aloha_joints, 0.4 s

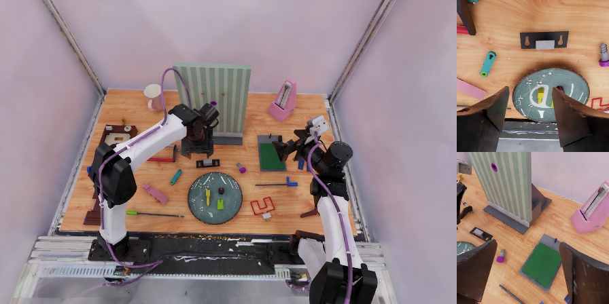R joints -10 54 35 14 -44 -2, 325 -249 260, 83 55 -8, 55 -83 -2, 86. L joints -39 116 105 -67 -10 -42, 323 49 134, 27 1 -96, 7 -100 1, 60. Camera -120 -49 917, 50 -1 -86, 1 -100 2
[-0.685, 2.020, 1.834, -1.162, -0.183, -0.738, 0.70, -0.172, 0.940, 0.603, 0.250, -0.763, -0.042, 1.00]

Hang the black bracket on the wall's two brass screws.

[-0.709, 2.123, 1.860, -1.103, -0.189, -0.788, 0.70, -0.193, 1.052, 0.493, 0.650, -0.845, 0.071, 1.00]
